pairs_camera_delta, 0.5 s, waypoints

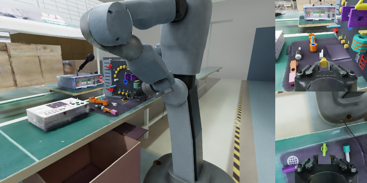R 189 -64 1253, -1 97 22, -72 15 -68, 29. L -69 44 849, -62 31 72, 71 -17 68, 23. Camera 309, 0 -97 -24

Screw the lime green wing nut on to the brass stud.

R: position x=+5 y=+34 z=-3 rotation rx=+0.7 ry=+1.9 rz=-0.6 grip=-1 | L: position x=+0 y=+0 z=+0 rotation rx=+0.0 ry=+0.1 rz=-0.1 grip=-23
